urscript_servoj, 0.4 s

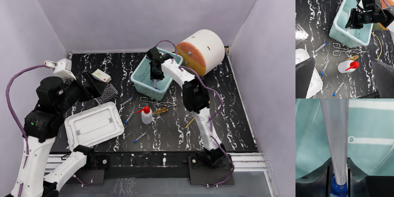R joints 30 139 124 -50 7 28, 478 -36 58, 43 10 -90, 4 -99 -10, 20. L joints -15 46 75 -49 5 -30, 218 212 374, 89 -32 -32, -14 -86 49, 90. Camera -179 -1 949, 50 1 -86, 0 -100 -1
servoj([0.5303, 2.4284, 2.1568, -0.8688, 0.1185, 0.4936]) # right
rq_move(199) # right
servoj([-0.2643, 0.8006, 1.3076, -0.8552, 0.0794, -0.5225]) # left
rq_move(0) # left

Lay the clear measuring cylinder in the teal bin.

servoj([0.5345, 2.4575, 2.1275, -0.8475, 0.0900, 0.4838]) # right
rq_move(217) # right
